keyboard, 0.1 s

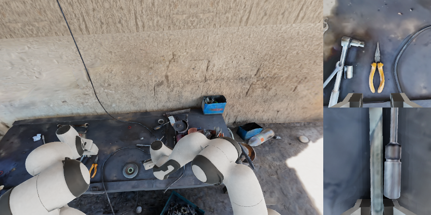R -58 1125 484, 0 100 1, 94 -1 34, 12. L -521 947 478, 0 100 0, 100 0 0, 29. Camera 1133, -3 73 68, 100 3 0

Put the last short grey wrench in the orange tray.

R> r10 s1 k3 l1 x12 L> x1
